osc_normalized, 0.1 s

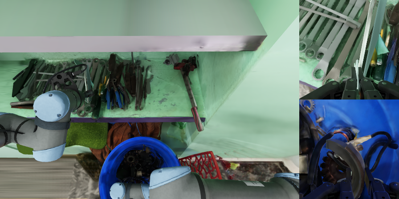R 126 85 -418, -3 -22 -98, -100 -1 3, 23. L 496 307 140, 57 17 -81, 39 -92 9, 3. Camera 148 2 756, 48 1 -87, 4 -100 0

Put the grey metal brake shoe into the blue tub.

[0.001, 0.002, -0.013, 0.000, 0.000, 0.000, 1.00, 0.000, 0.000, 0.000, 0.000, 0.000, 0.000, 0.99]
